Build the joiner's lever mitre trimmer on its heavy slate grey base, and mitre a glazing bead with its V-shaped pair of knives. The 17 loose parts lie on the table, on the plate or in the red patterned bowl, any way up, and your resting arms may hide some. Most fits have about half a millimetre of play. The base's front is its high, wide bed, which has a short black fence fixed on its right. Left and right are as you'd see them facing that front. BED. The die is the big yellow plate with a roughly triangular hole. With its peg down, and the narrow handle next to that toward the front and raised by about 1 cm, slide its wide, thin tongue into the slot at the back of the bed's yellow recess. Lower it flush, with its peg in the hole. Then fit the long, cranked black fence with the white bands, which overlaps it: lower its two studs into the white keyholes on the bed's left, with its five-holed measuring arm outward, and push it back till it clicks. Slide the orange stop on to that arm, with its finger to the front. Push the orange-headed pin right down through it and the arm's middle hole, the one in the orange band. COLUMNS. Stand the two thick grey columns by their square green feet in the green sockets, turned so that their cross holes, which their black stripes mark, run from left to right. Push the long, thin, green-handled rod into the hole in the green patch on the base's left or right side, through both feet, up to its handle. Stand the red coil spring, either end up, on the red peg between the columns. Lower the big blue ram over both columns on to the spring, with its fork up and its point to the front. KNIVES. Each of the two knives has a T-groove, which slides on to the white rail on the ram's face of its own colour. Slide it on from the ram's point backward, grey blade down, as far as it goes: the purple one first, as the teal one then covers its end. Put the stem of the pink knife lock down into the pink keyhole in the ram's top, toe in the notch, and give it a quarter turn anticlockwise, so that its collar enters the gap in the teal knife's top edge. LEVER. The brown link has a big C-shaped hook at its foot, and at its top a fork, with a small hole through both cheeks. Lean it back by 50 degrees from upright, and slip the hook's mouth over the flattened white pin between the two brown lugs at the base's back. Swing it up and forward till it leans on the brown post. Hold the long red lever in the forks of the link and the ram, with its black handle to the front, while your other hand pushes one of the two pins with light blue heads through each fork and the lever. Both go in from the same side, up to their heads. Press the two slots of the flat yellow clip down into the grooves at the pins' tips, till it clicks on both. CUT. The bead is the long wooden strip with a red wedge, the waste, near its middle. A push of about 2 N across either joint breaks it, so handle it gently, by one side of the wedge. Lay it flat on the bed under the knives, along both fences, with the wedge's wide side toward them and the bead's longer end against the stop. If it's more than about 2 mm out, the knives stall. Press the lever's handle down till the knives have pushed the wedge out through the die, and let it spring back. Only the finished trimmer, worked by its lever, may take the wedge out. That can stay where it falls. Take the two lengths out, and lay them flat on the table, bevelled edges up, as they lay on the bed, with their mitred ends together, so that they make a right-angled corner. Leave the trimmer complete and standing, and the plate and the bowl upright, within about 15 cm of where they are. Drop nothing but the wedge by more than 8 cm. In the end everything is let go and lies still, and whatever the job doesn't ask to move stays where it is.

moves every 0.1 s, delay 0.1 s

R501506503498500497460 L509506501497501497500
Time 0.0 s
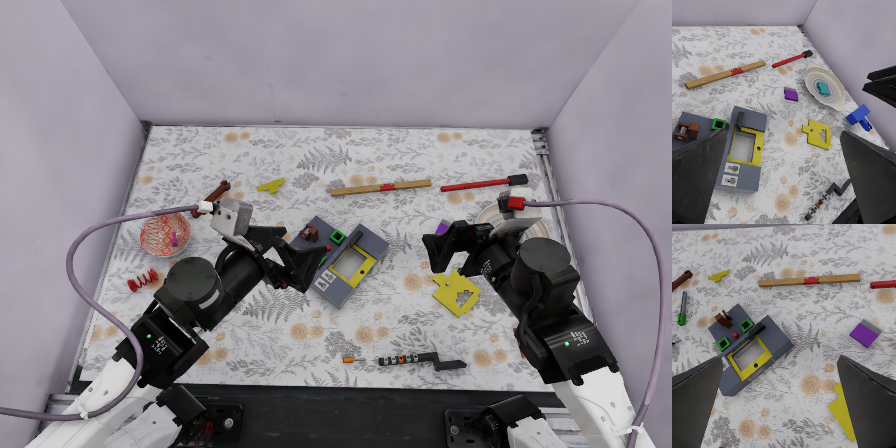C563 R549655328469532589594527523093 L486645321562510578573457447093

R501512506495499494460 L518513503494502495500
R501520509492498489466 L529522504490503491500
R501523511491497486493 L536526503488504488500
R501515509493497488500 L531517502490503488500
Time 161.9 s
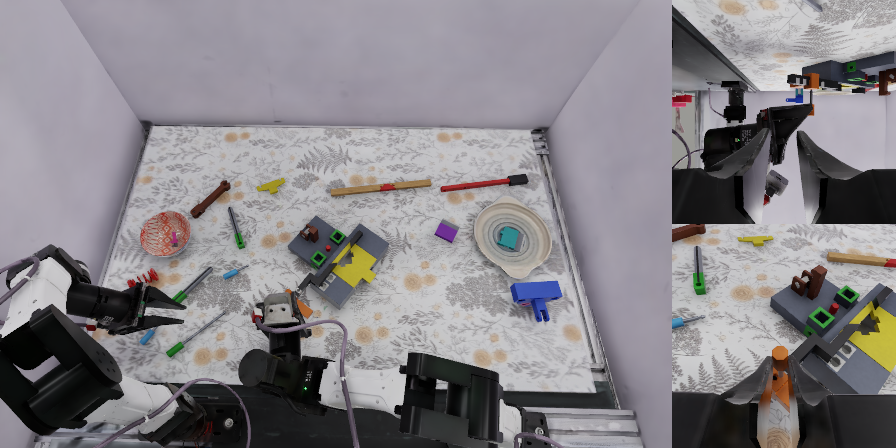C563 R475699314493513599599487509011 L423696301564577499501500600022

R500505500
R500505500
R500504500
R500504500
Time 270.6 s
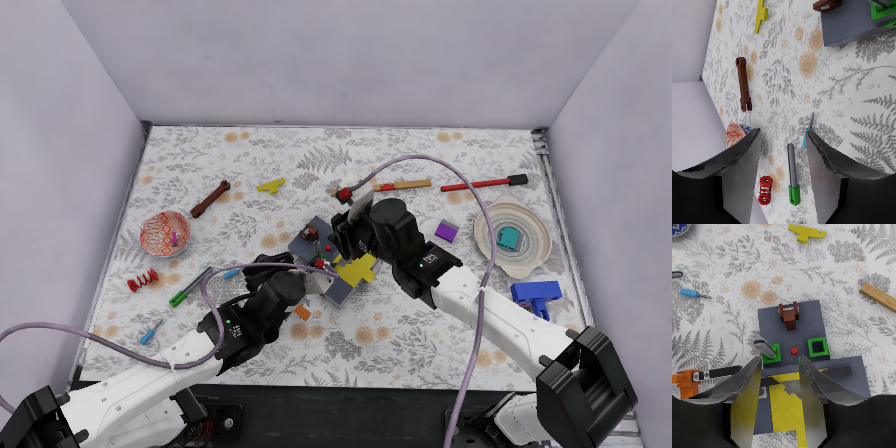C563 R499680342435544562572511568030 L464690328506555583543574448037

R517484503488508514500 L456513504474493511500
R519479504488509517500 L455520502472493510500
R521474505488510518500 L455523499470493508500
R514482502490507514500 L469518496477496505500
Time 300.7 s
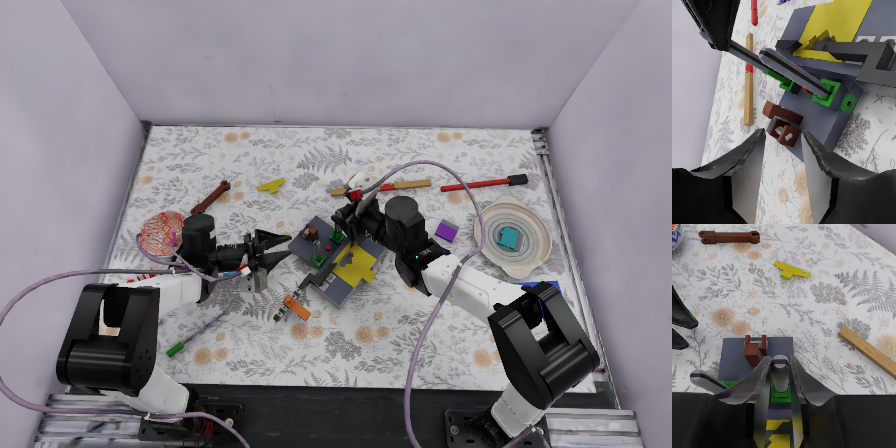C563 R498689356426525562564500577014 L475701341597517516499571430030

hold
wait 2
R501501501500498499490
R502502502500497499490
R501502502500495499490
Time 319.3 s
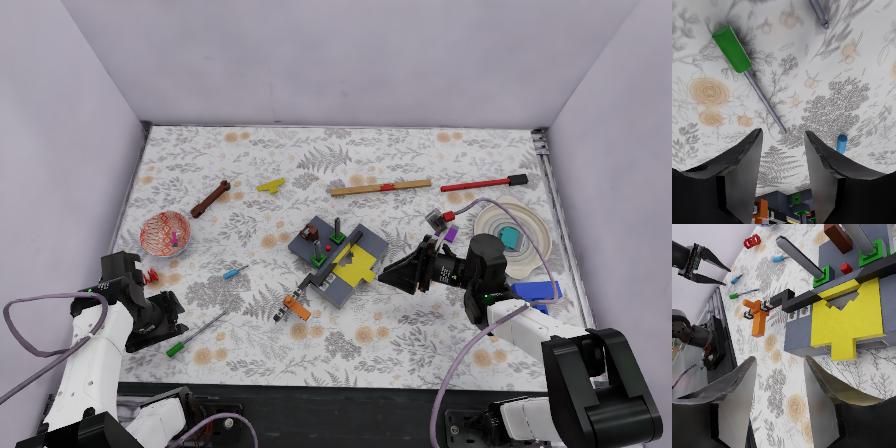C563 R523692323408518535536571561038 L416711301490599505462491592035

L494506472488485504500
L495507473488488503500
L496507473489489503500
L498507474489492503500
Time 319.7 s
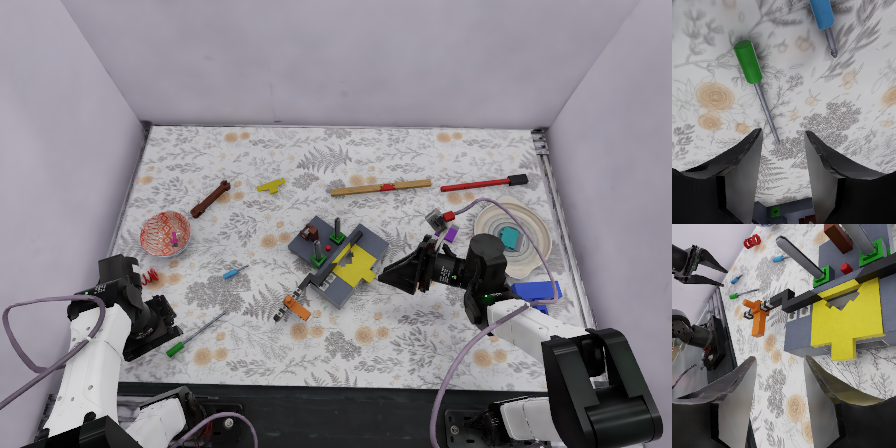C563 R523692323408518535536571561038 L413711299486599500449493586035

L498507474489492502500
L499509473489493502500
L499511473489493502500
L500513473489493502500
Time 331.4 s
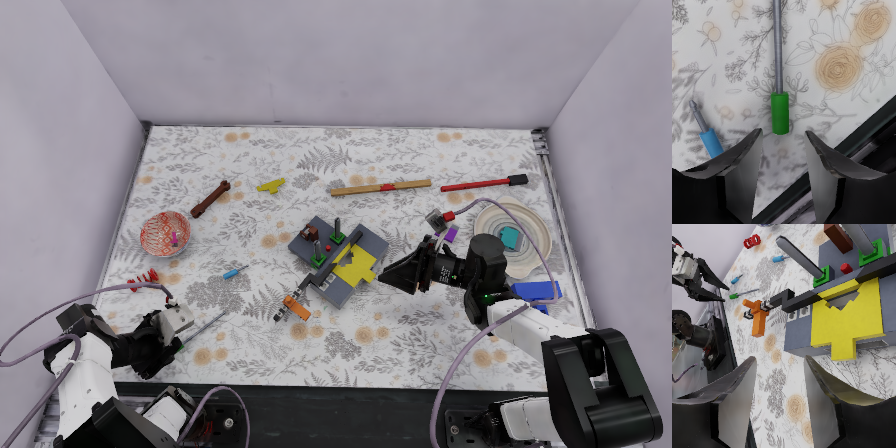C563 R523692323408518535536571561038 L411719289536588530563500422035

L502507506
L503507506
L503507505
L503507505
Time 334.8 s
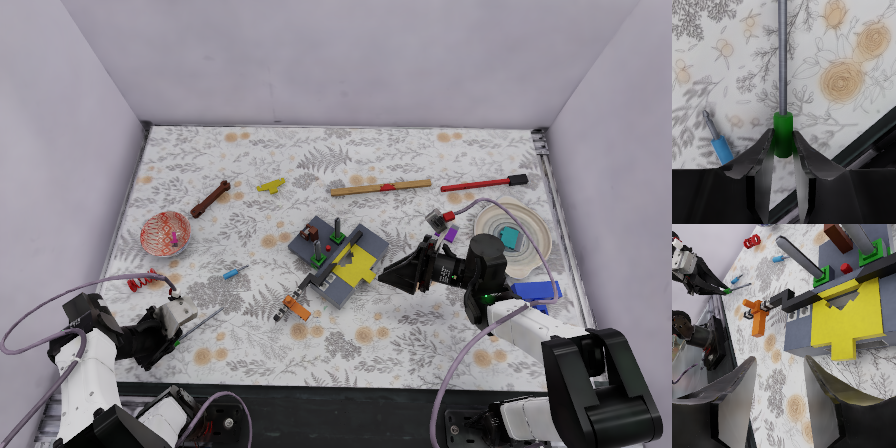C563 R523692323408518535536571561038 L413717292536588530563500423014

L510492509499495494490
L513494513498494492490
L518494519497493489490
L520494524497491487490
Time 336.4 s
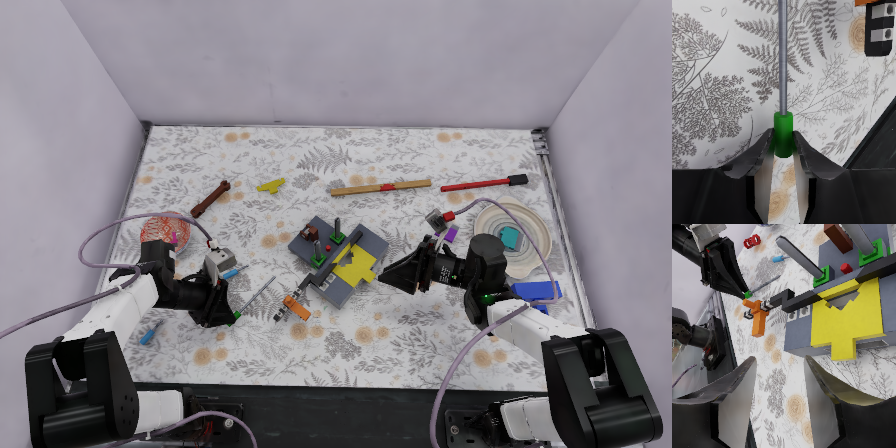C563 R523692323408518535536571561038 L445717307568572512562451439015

L534504515492495489490
L529502514493494490490
L526501514494494491490
L523500512495495492490
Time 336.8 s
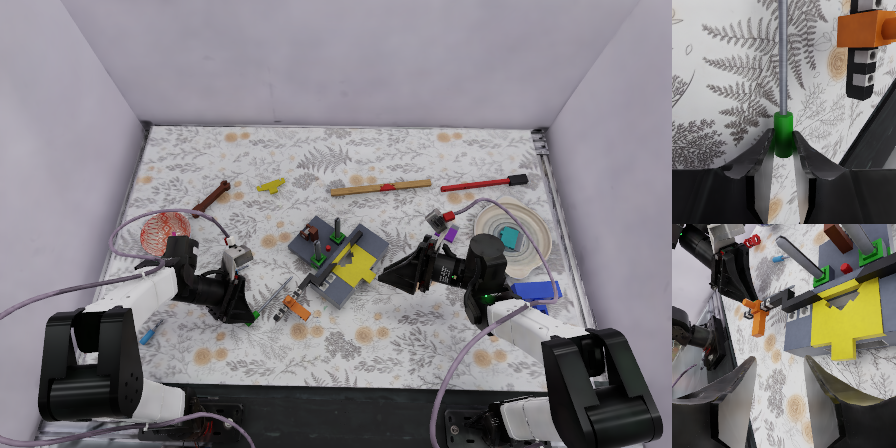C563 R523692323408518535536571561038 L454720307574568504559439447015

L521501511496496492490
L519500510497496493490
L517500510497497494490
L512498509499497495490
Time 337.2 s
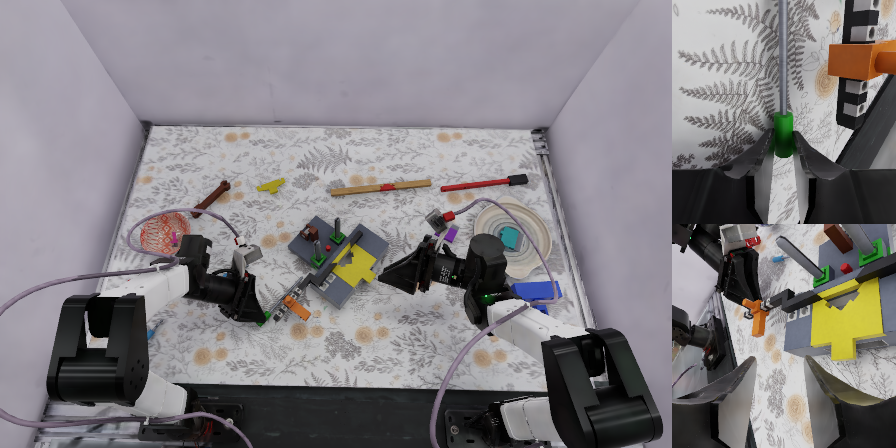C563 R523692323408518535536571561038 L460722308577564501557433452015

L511499508499497496490
L510498508500497496490
L509498508500498496490
L508498509500498497490
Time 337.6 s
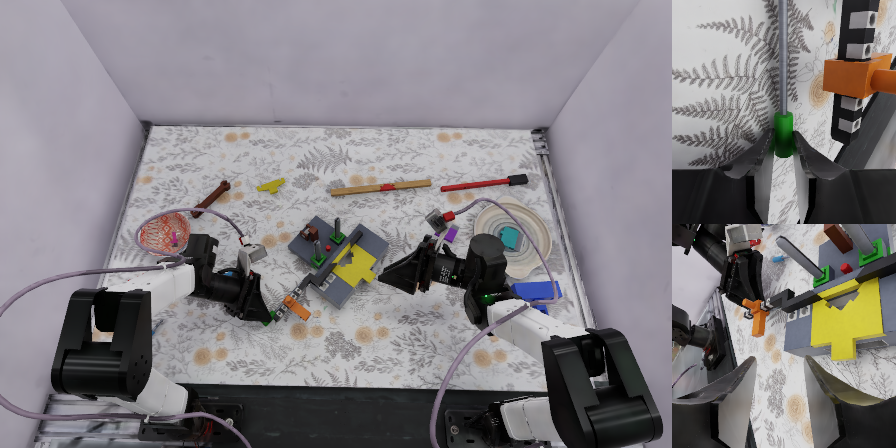C563 R523692323408518535536571561038 L463722308578563499556430455015

L507498511501498497490
L508497514502498498490
L508496515503498498490
L506497513503498498490
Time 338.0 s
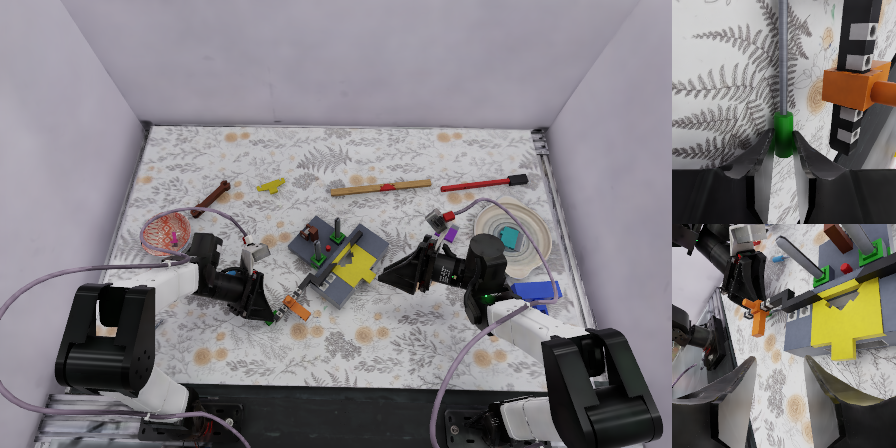C563 R523692323408518535536571561038 L464723309578562498555429456015

L504497511503498498490
L502497509502498498490
L502497509502499498490
L502497509503499498490
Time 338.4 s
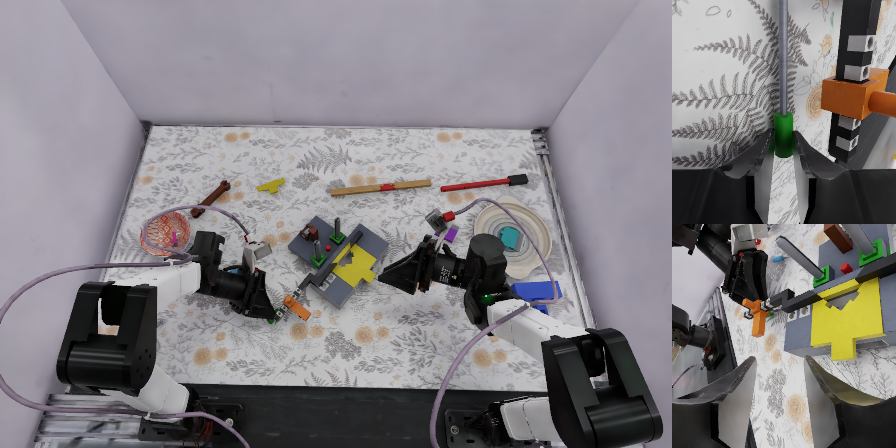C563 R523692323408518535536571561038 L465723309579562499555429456015

L502497507502499498490
L501498504
L501498502
hold
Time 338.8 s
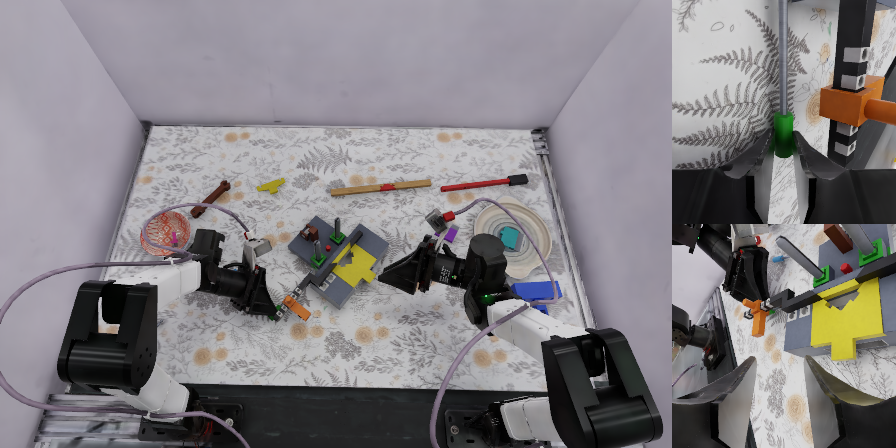C563 R523692323408518535536571561038 L466722311579561500554429456015

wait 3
L500500501
L501499501501499500490
L501499502
L501499502501498499490
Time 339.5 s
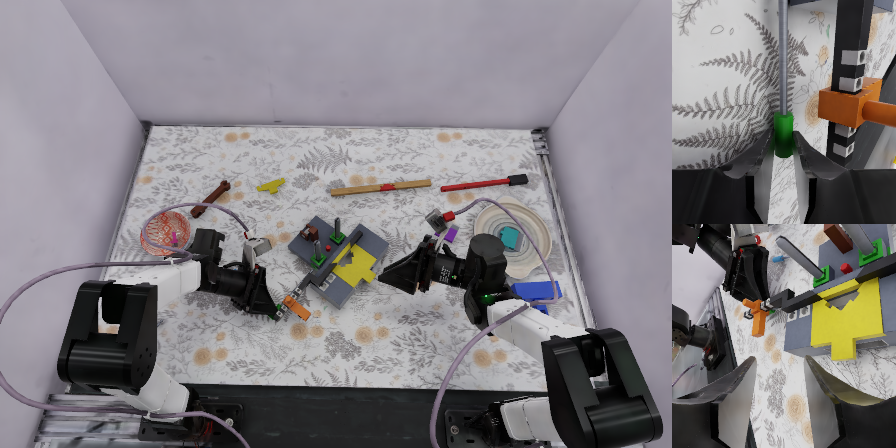C563 R523692323408518535536571561038 L466722312580560501554429456015

hold
hold
L500500497
L500500497
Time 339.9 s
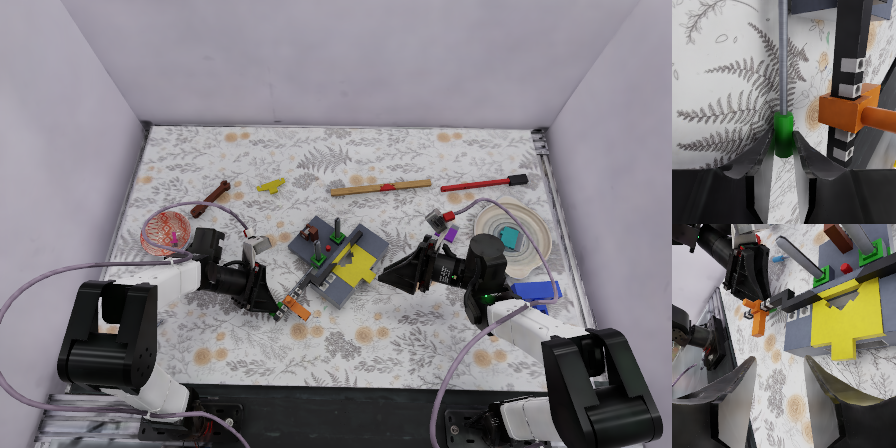C563 R523692323408518535536571561038 L466722313580560502554429456015

L500500496
L500500497
L500499497
hold
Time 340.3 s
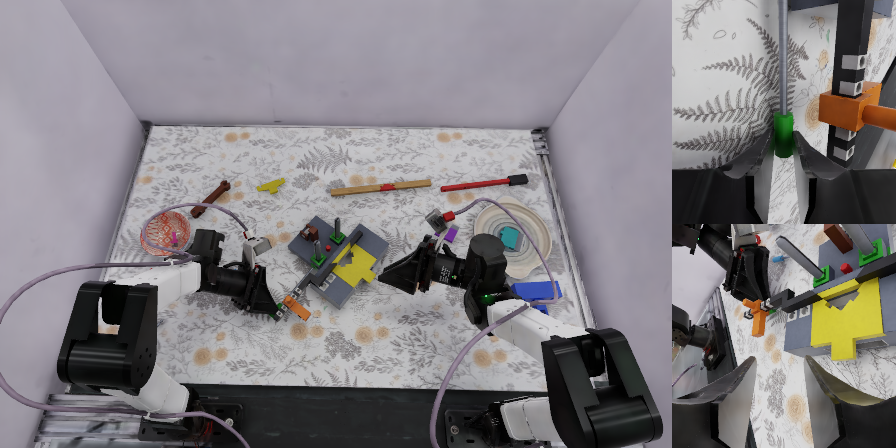C563 R523692323408518535536571561038 L466722312580560502554428456015

hold
hold
hold
hold
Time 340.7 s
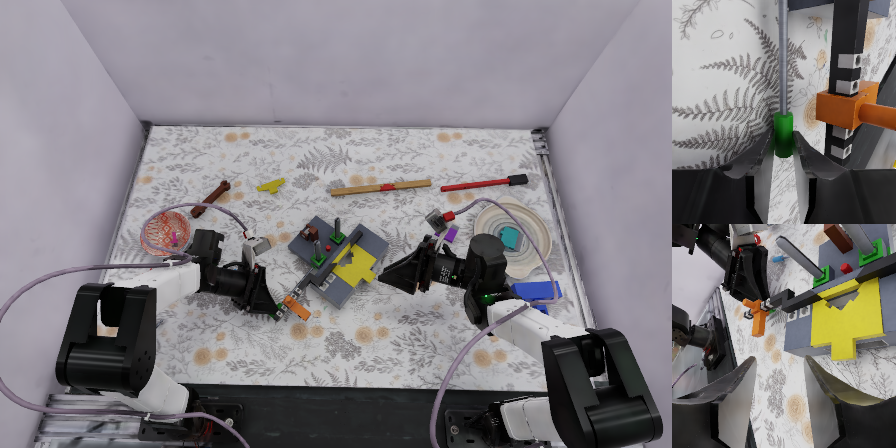C563 R523692323408518535536571561038 L466721312580559502554429456015

L500502499
L500503499
L500503500
hold
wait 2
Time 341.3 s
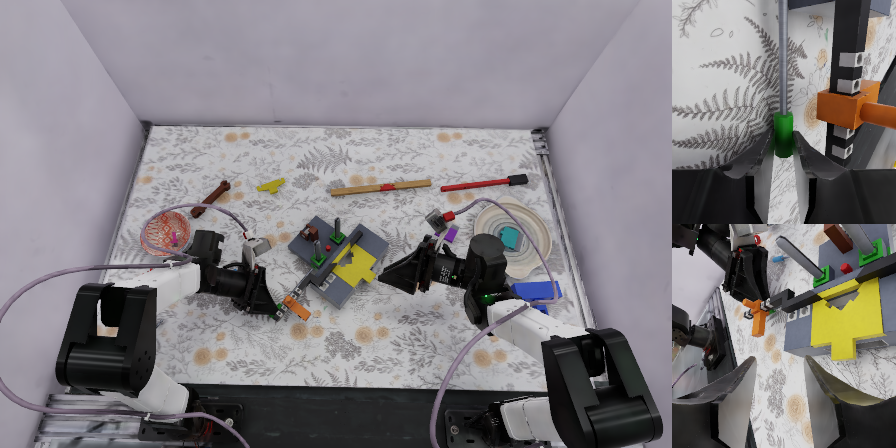C563 R523692323408518535536571561038 L466722312580559503554429456015

L501501501
L501501502
L501501502
L501501503
L502502503
L502502504
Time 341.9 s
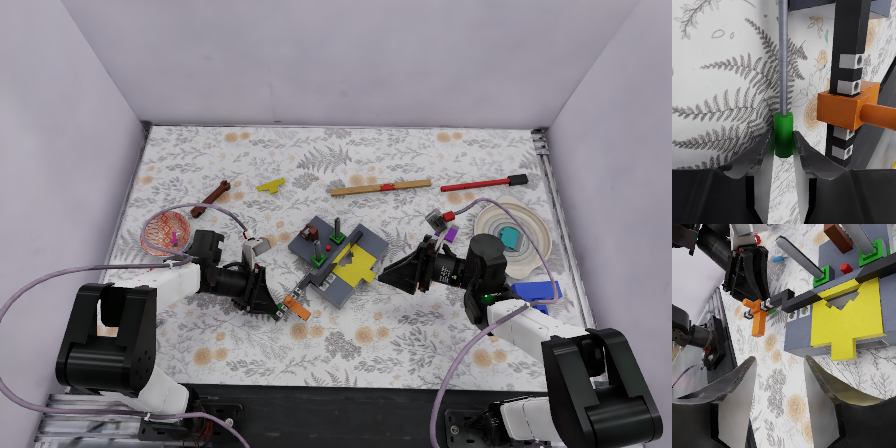C563 R523692323408518535536571561038 L466722312580559503554429456015

L502502504
L503502504
L503501504
L503501505
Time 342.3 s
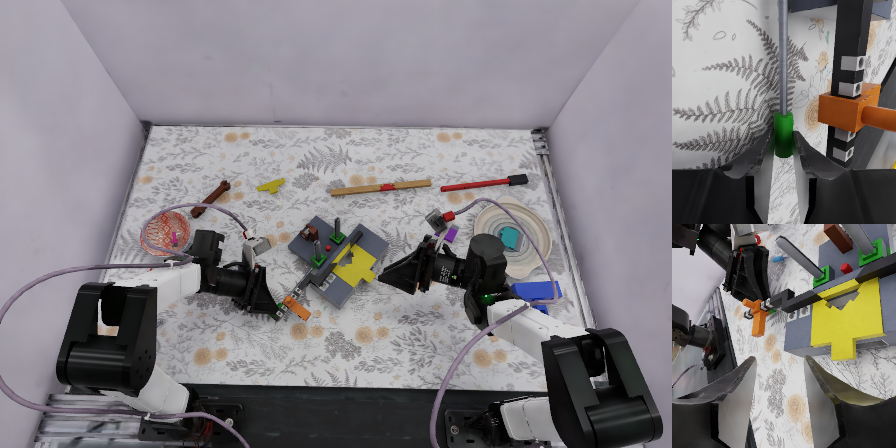C563 R523692323408518535536571561038 L467722312580559503554428456015

L503500505
L503500506
L503500506
L502500506
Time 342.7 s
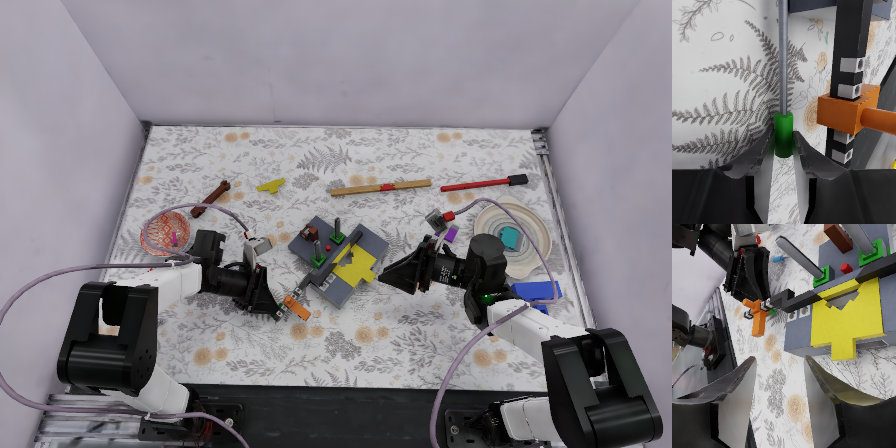C563 R523692323408518535536571561038 L467722312580559502554428457015

L502500506
L501500506
L501500506
L501500505
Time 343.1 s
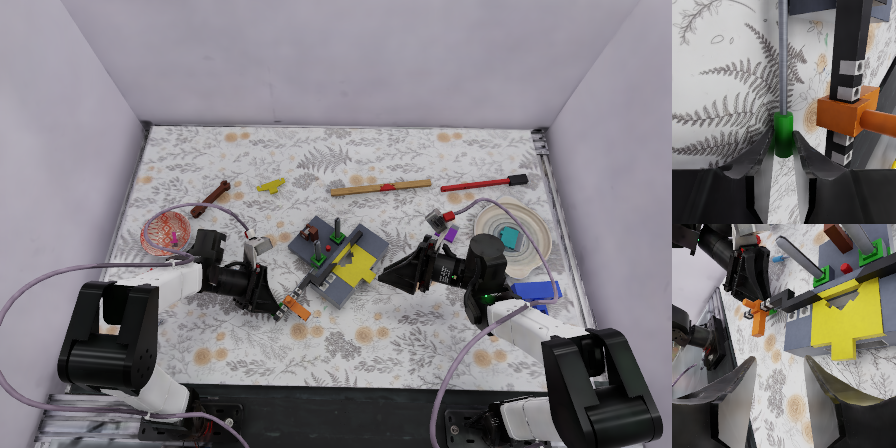C563 R523692323408518535536571561038 L467722313580559502554428457015

L501501502
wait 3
L501500504
L503500506
L504500507
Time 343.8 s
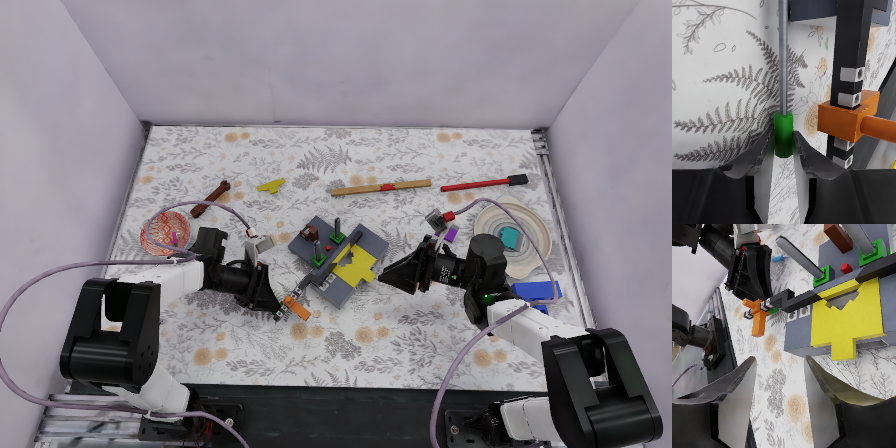C563 R523693323408518535536571561038 L468722314580559502554428456015

L505500508
L505500508
L505500508
L505500508
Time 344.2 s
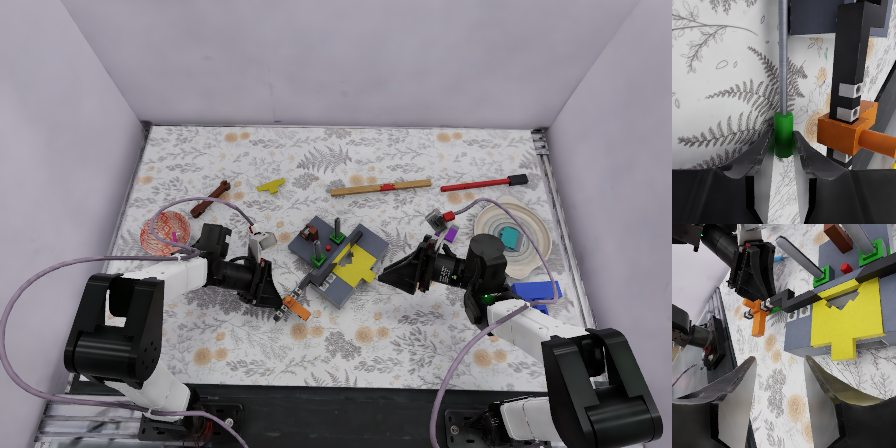C563 R523693323408518535536571561038 L469722316580559502554428456015

L505500508
L504500507
L504500507
L505500508
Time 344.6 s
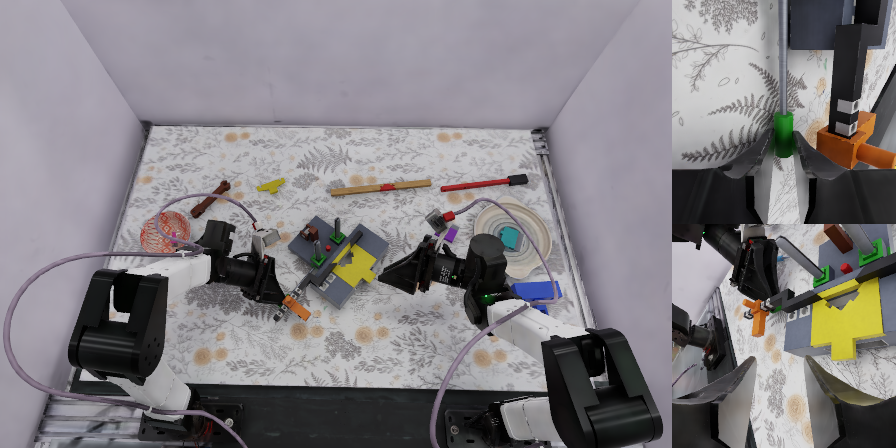C563 R523693323408518535536571561038 L471722318580559502554428456015

L505500508
L505500508
L505500508
L504500507
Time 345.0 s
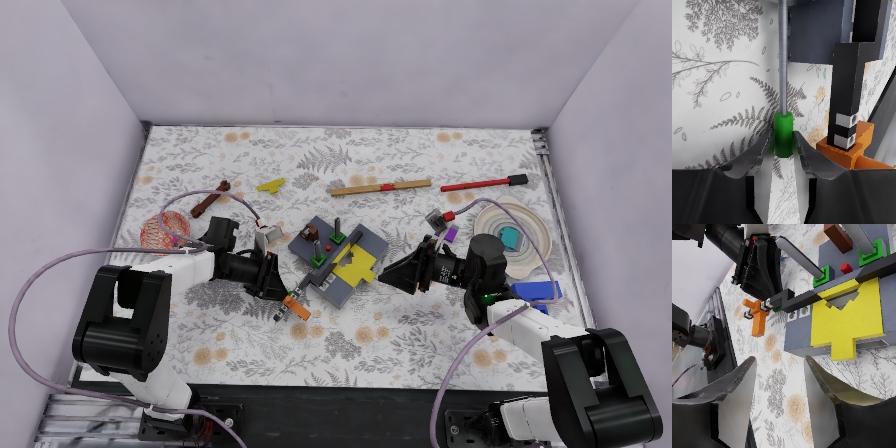C563 R523693323408518535536571561038 L472722320580559502554428456015

L505500508
L505500508
L505500508
L505500509502500501490
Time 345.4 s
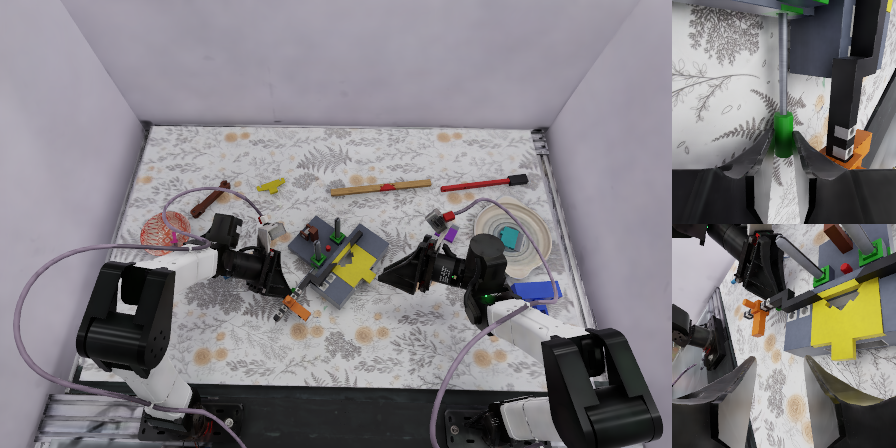C563 R523693323408518535536571561038 L474722321581559502554428457015

L505500509
L505500508
L506500509
L506500509
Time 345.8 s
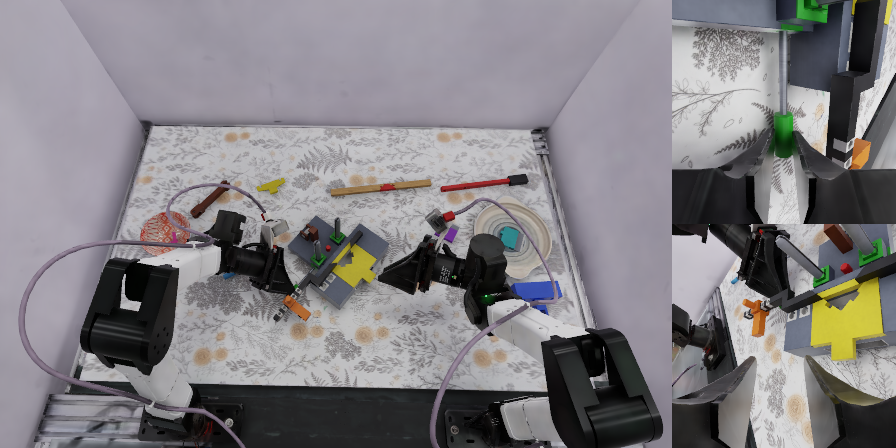C563 R523693323408518535536571561038 L475722323580559502554428456015

L506500509
L506500509
L506500508
L505500508
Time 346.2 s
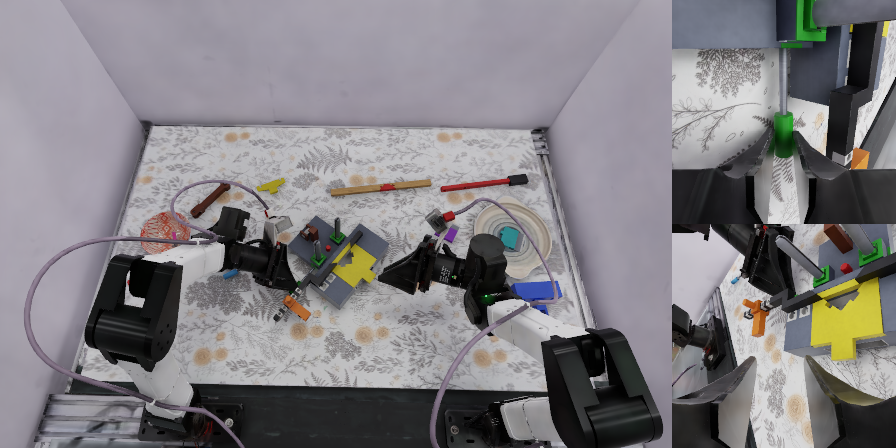C563 R523693323408518535536571561038 L477722325580560502554428456015

L505499508
L506500508
L505500508
L506500508
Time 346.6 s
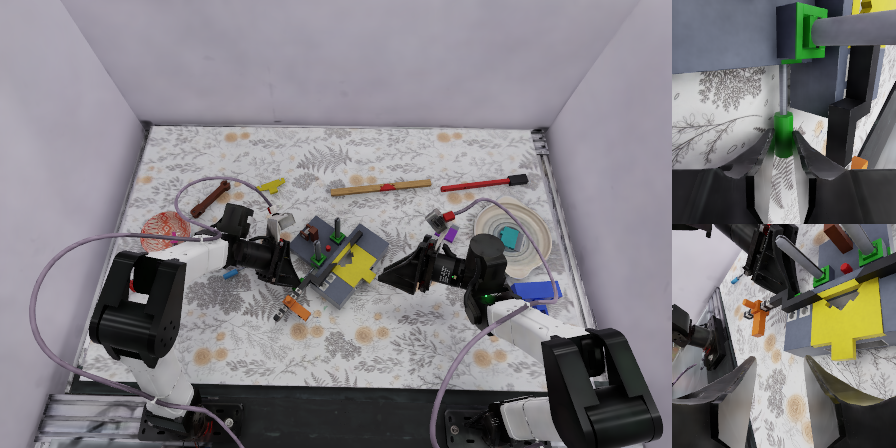C563 R523693323408518535536571561038 L479722327580560502554429456015

L506499508
L505499508
L505499508
L506500508
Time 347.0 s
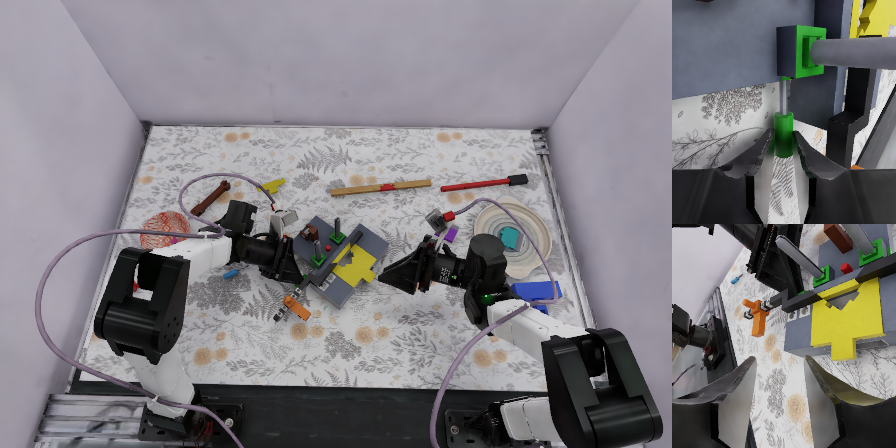C563 R523693323408518535536571561038 L480722329580560502554429456015

L505500508
L506499508
L506499508
L505499508
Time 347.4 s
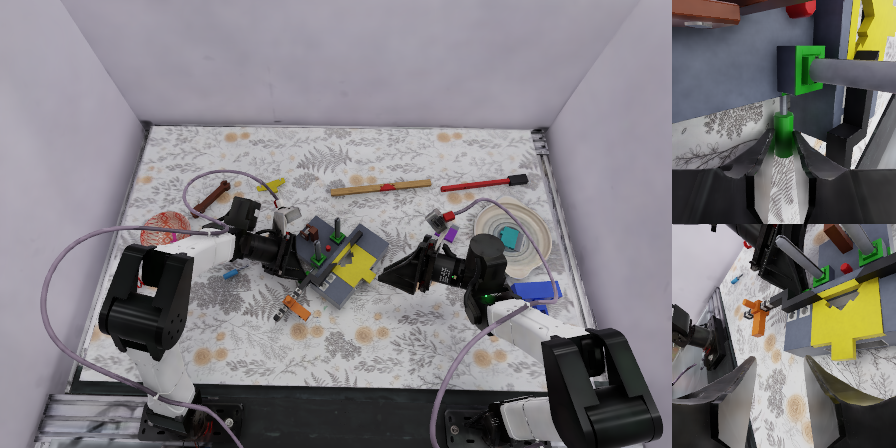C563 R523693323408518535536571561038 L482722331580560502554429456015

L506499508
L506499508
L505499507
L504499507502499501490
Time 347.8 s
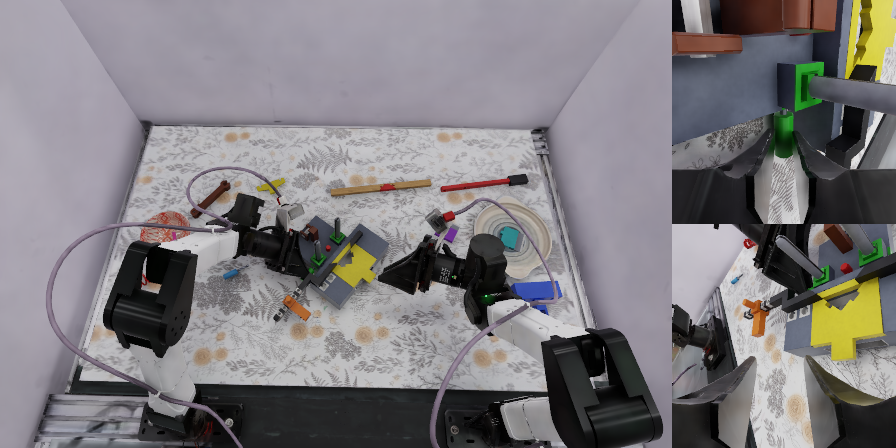C563 R523693323408518535536571561038 L483722333580560502554429456015

L504498507
L503498506
L502498506
L502498505
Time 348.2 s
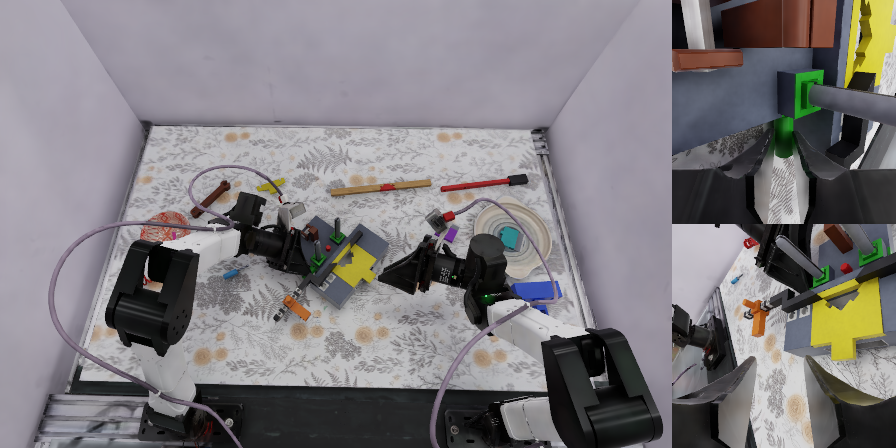C563 R523693323408518535536571561038 L484722334580560502555429456015

L501498505
L501498505
L501498504
L501498504
L501498504
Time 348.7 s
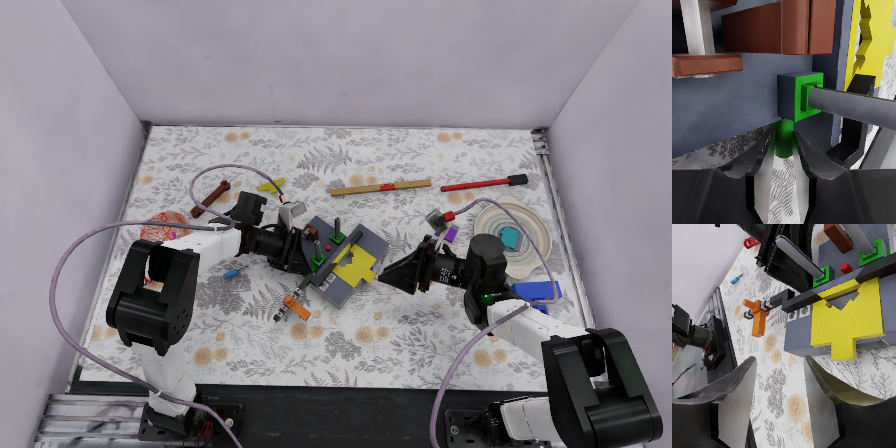C563 R523693323408518535536571561038 L484722335580560502555429455015

L501498504
L500498504
L501498504
L501498503
L501498503
L500498503
L500499502501500500514
L499499500501500500510
L499499500501500500509
L497503495
